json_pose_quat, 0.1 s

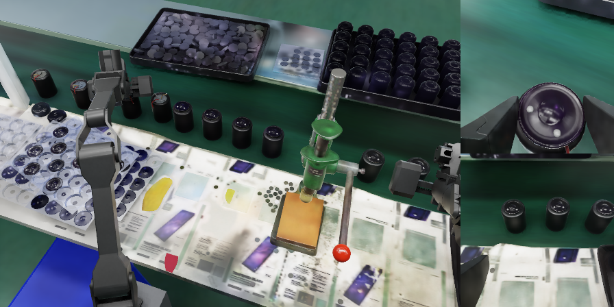R 354 -277 284, 77 1 -64, 1 -100 0, 86. L 587 580 96, 69 35 -63, 45 -89 0, 42. Camera -188 -36 891, 61 21 -77, 32 -95 0
{"right": {"position": [0.354, -0.277, 0.284], "rotation": [0.002, -0.906, -0.008, -0.423], "gripper": 0.086}, "left": {"position": [0.587, 0.580, 0.096], "rotation": [0.100, -0.880, -0.207, -0.416], "gripper": 0.042}}

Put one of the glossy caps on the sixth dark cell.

{"right": {"rotation": [0.002, -0.906, -0.007, -0.424]}, "left": {"position": [0.592, 0.582, 0.080], "rotation": [0.100, -0.880, -0.205, -0.417], "gripper": 0.037}}
